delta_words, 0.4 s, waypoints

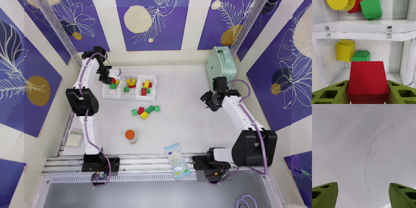R 298 728 434, 0 91 41, 70 29 -65, 50. L -305 715 608, 10 97 23, -8 24 -97, 31. Camera 853, -1 86 51, 100 1 0

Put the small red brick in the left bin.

R right 0 tipaway 0 open 1 L left 2 up 7 away 2 tipright 4 close 11
